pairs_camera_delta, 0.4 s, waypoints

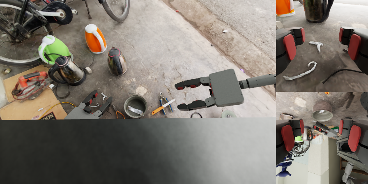R 242 28 770, -85 21 48, 0 91 -42, 106. L -259 32 975, 39 -63 67, 90 42 -13, 106. Base. Camera 967, 0 -41 -91

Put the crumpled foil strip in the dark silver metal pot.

R: position x=+0 y=+0 z=+0 | L: position x=-3 y=+2 z=+9 rotation rx=+0.7 ry=-0.3 rz=-2.2 | base forward=+0 left=+0 turn_left=+0.0
